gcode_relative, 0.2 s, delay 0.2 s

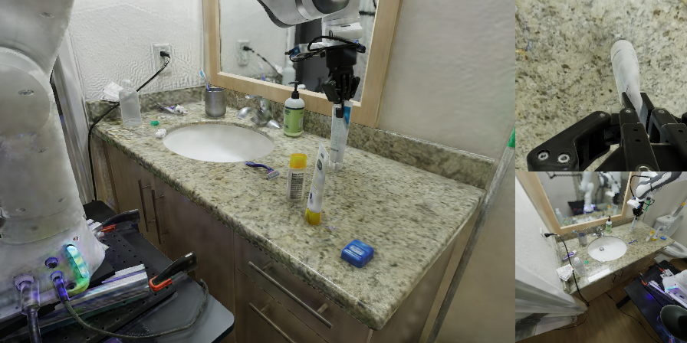R 654 -190 161, -2 -17 -98, 99 -11 0, 10. Camera -88 -580 388, 66 61 -45, 68 -73 2

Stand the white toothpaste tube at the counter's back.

G91 G1 X0.6 Y-0.2 Z13.2 A0.0 B0.0 C0.0 S0.1
